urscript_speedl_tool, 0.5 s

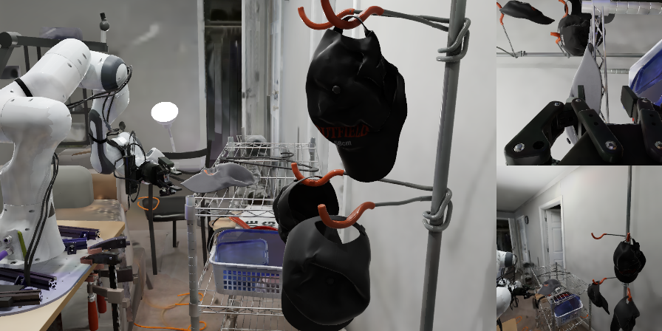R -231 420 1522, 71 0 -71, 0 100 0, 48. Camera 417, 0 23 97, 100 0 0

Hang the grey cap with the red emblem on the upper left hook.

speedl(in_tool([0.000, -0.001, 0.035, 0.01, -0.01, 0.00]), a=5)
rq_move(116)
